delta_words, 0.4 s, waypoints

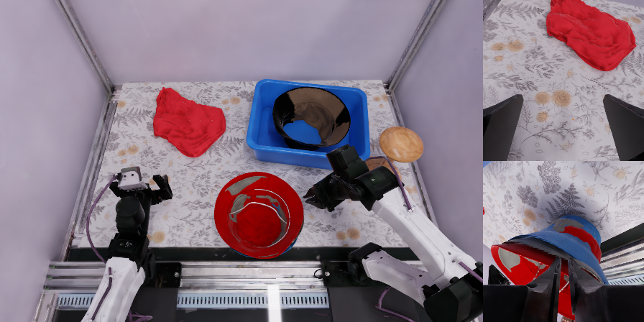R 178 808 365, -25 90 37, 52 44 -73, 10. L -293 848 444, -7 14 99, 98 -15 9, 92. Camera 976, -1 86 51, 100 2 0

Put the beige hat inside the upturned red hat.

R right 15 up 12 away 130 tipaway 2 cw 29 tipleft 2 close 1 L right 0
